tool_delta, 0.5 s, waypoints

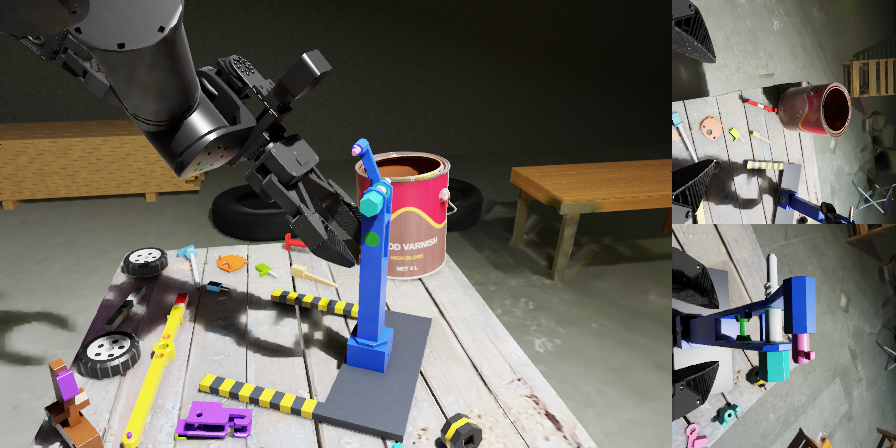R 27 287 552, 66 70 -25, -35 0 -94, 53. L -322 173 889, 79 60 -6, -8 0 -100, 92. Camera 467, 0 41 91, 100 0 0

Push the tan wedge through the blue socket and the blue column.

R502496465501501500501 L505494500
